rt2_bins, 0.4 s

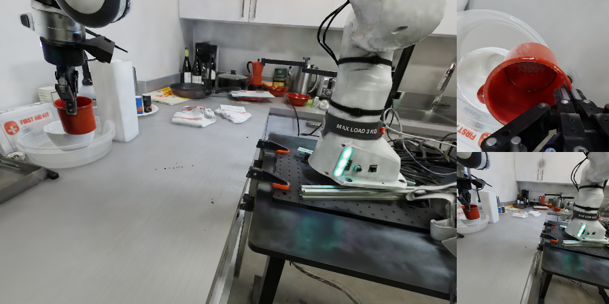R 681 120 187, 18 -4 -98, -55 83 -13, 5. Camera 179 567 373, 17 -87 -45, -97 -23 7

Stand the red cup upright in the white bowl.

0 143 117 126 126 125 128 254
